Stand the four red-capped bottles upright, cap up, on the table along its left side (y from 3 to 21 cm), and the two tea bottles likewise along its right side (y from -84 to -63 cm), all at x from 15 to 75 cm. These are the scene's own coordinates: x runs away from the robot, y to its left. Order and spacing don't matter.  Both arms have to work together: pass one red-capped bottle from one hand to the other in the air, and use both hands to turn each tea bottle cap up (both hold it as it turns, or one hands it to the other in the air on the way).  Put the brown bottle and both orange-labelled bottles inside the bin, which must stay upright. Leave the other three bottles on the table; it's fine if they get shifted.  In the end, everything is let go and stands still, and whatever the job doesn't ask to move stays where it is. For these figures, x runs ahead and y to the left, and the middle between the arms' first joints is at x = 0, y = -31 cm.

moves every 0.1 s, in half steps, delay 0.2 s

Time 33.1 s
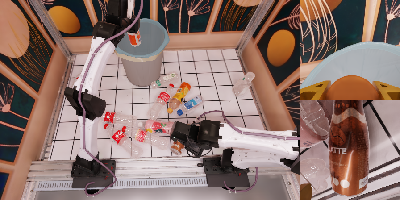C560 R534693304485598514585520451083 L476619423517545588598501481039

L500506502
L500504502
L500504502
hold
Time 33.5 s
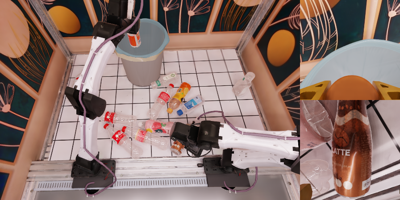C560 R533693305485597516584521451083 L475620423517546587598501481039

hold
L500496500
L500496500
L500496500
L500496500
L500496500
L500496500
L500496500
L500496500
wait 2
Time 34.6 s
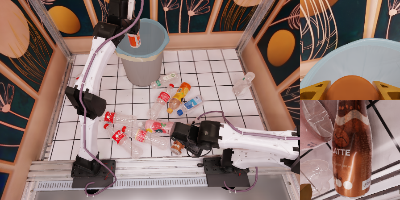C560 R533693305485597516584521451083 L475621424517547587598501481039

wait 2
R485522508501500506500 L501522506496500501490
R469544515502500511500 L504544515491498503490
R473570516501500506500 L507590530483496505490
R479584517500500500500 L511632540476496508490
